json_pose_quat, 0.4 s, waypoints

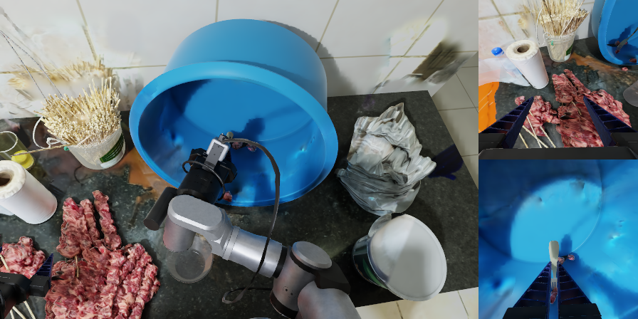R 577 -127 178, 84 -46 -30, -51 -86 -10, 12. L 343 331 196, 80 -19 -58, -25 -97 -2, 103. Camera 152 -9 959, 43 -17 -89, -15 -98 12
{"right": {"position": [0.577, -0.127, 0.178], "rotation": [0.115, 0.770, -0.243, 0.579], "gripper": 0.012}, "left": {"position": [0.343, 0.331, 0.196], "rotation": [0.047, 0.880, -0.116, 0.458], "gripper": 0.103}}

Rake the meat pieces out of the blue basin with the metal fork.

{"right": {"position": [0.555, -0.120, 0.180], "rotation": [0.103, 0.783, -0.253, 0.559], "gripper": 0.000}}
